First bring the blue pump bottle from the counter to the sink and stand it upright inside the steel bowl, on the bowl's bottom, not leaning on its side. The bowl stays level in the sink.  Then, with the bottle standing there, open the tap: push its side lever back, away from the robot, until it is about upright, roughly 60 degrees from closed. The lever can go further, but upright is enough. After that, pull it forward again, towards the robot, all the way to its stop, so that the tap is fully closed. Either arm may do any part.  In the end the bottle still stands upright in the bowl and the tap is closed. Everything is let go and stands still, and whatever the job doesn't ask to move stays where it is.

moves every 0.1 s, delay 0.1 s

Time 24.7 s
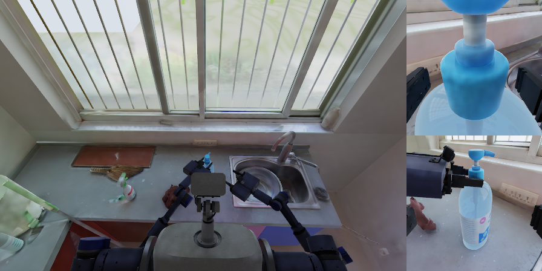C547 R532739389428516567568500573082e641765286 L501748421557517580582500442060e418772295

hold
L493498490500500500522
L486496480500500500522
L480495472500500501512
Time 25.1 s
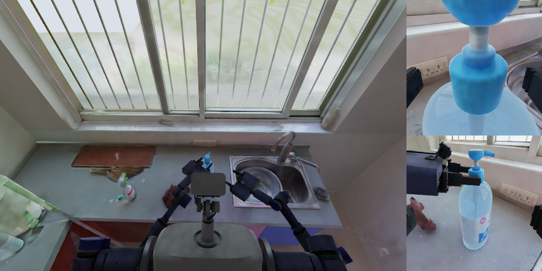C547 R532739389428516567568500573082e641765286 L499746419557516581582500443076e417773293

L477494468
L472494463
L469494459
R489502509 L466495458499497500500
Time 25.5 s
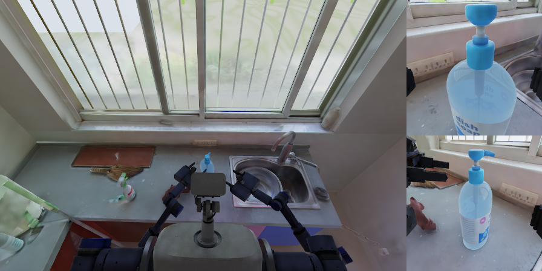C547 R532739389428516567568500573082e640765286 L488742406556516581582501443081e409776281

R478504519 L464494458499495500500
R472503523 L467495462500495500500
R470503524 L469496467500495500500
R473503521 L474497472499496500500
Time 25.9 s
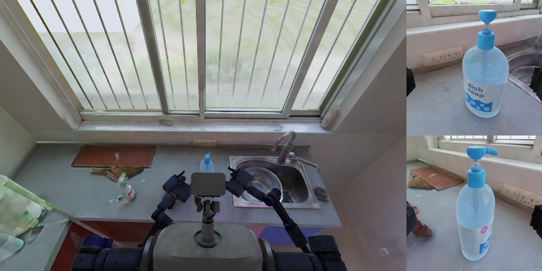C547 R524741397428517568569500573082e631768292 L473740390551517584586500448081e403776263

R477502518 L477497476499497500500
R488500510 L487499487
R497499502 L497501496
hold
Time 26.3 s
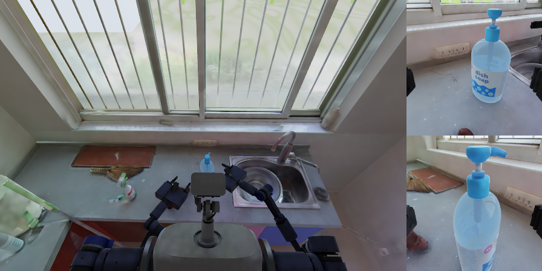C547 R516742403428517568569501573082e622770297 L466739382548518586587499451081e401774252

hold
hold
R492503510501499500488
R484506519501499500488
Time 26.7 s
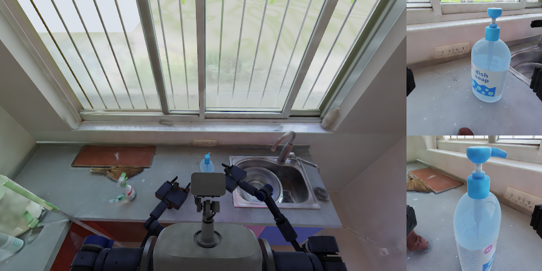C547 R516742404428517567568500573079e622769298 L466739382548518586587500451081e401774252

R479506523501499501494
R477506523
R478506522
R479505520
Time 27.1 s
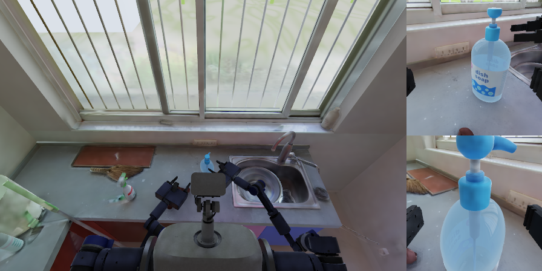C547 R508745413427516567568499574072e616768305 L466739382548518586587500451081e401774252

R481503517500500501491
R483502514500500501491
R486502512500500500483
R488502510500500500486
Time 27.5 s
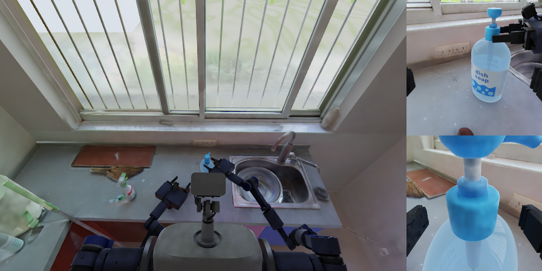C547 R501747420427515567568500573061e609767310 L466739382548518586587500451081e401774252

R493501506500500500460
R497500502500500500460
R500500500500500500460
R500500500500500500469
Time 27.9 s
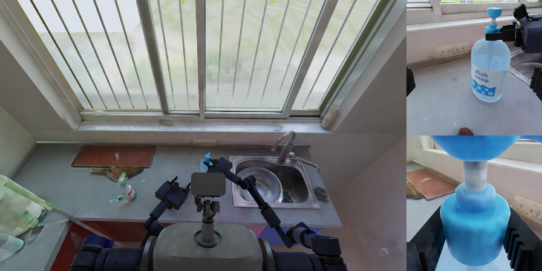C547 R499747422427515567568500574032e607766312 L466739382548518586587500451081e401774252

R500500500500500500469
R500500500500500500469
R501492500
R501483500
R508476500
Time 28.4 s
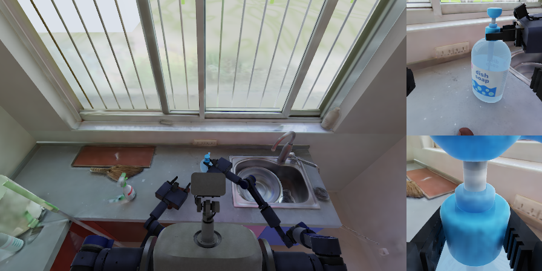C547 R498746422427516567567500574032e607766313 L466739382548518586587500451081e401774252

R515472500
R527478500501504500490
R536486500500508500490
R548495499500512500490
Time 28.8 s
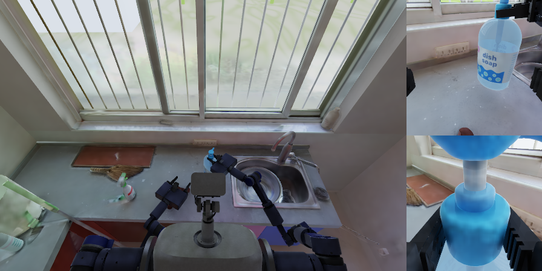C547 R506735422430515569570500571032e608766312 L466739382548518586587500451081e401774252

R557500499501514500490
R562505499500514499490
R563506499500513499490
R564505499500513500490
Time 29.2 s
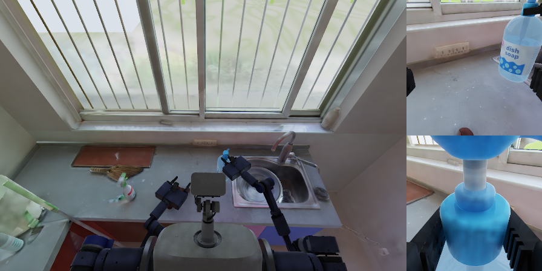C547 R530736421444515582583500556032e613771300 L466739382548518586587500451081e401774252

R565506499500513500490
R565506498500513500490
R565506498500513500490
R564506498500514499490
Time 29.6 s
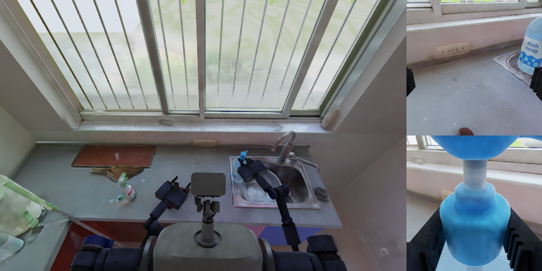C547 R557738420461515591592501539032e619773288 L466739382548518586587500451081e401774252

R564507499500514499490
R562515499500517500490
R559522499500519500490
R548536499500511500490
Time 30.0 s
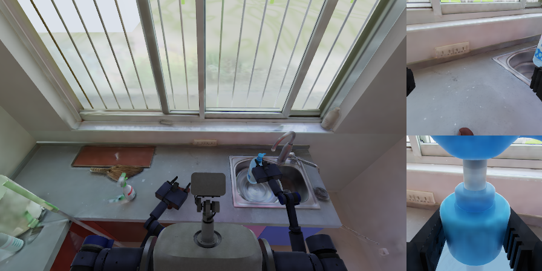C547 R584743419483515597599500517032e621775276 L466739382548518586587500451081e401774252

R539545500500503500490
R527549500e525493478
R515549501
R506543501
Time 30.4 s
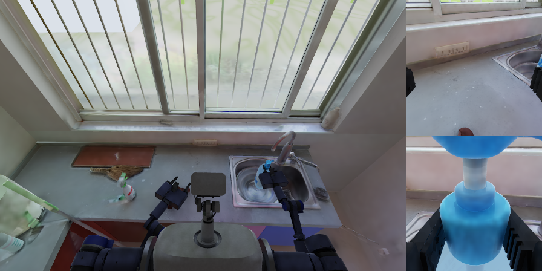C547 R599761419490515598599500510032e625774266 L466739382548518586587500451081e401774252

R502538501
R500531501
R500526501
R500513500
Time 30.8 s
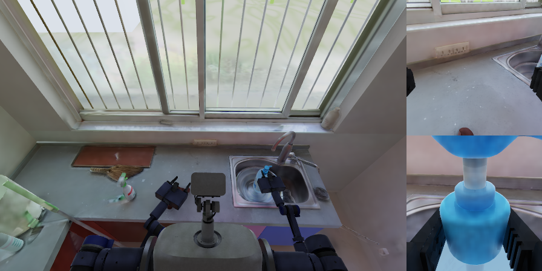C547 R600777420490515598599500510032e627773263 L466739382548518586587500451081e401774252

R500503500
hold
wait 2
R500506500
R499512500
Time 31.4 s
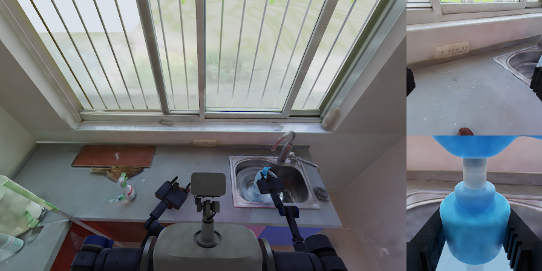C547 R600779420490515598599500511032e627773263 L466739382548518586587500451081e401774252

R500513500
R500513500
R500511500
R500509500
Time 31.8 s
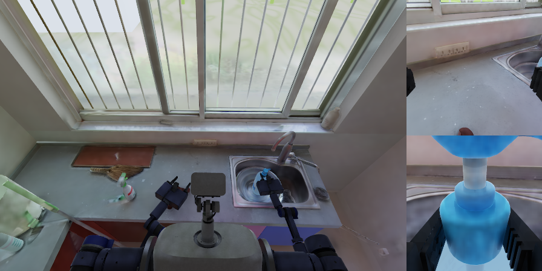C547 R600785420490515598599501510032e628773263 L466739382548518586587500451081e401774252

R500507500
R500506500
R500503500500500500529
R500500500500500500529
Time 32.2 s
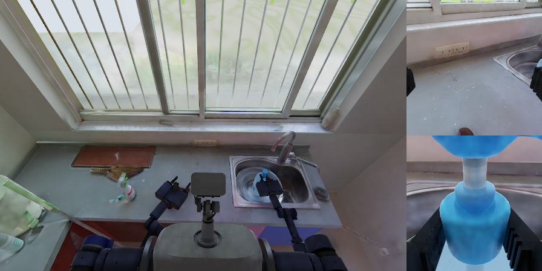C547 R600787420490515598599501510035e628773263 L466739382548518586587500451081e401774252

R500499500500500500523
R500500500500500500506
hold
hold
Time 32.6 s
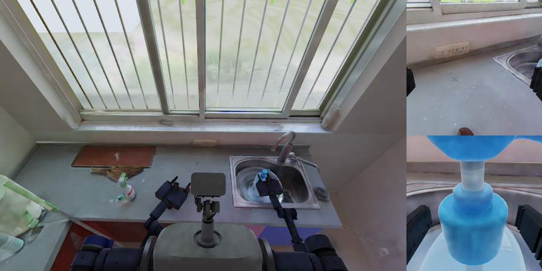C547 R600787420490515598599501510060e628772262 L466739382548518586587500451081e401774252

R501497488
R503494476
R505493465
R506491458
R520487459499501500500
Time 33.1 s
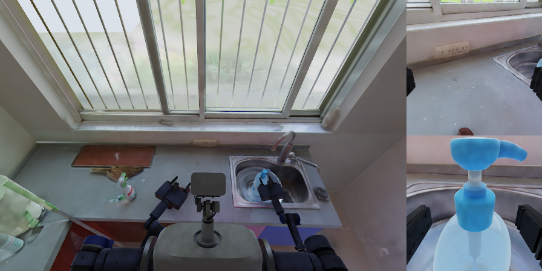C547 R600783409489514598599500511060e630771253 L466739382548518586587500451081e401774252

R533484463497503500500
R546482482495505499477
R555483499494507500477
R559481508495507500487
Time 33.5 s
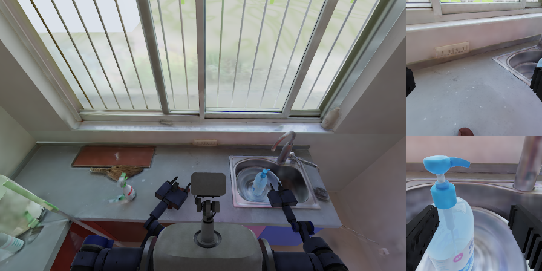C547 R616777398495520598600501505045e636765240 L466739382548518586587500451081e401774252

R558481510495507499500
R559482512494507499500
R558482514493507500500
R556482521494505500500
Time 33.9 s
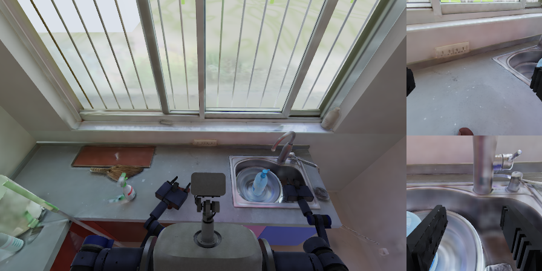C547 R640770401505529596600501495038e647761246 L466739382548518586587500451081e401774252

R553483527495503499500
R537490539496498499500
R522496550497493500500
R511502549498494500500
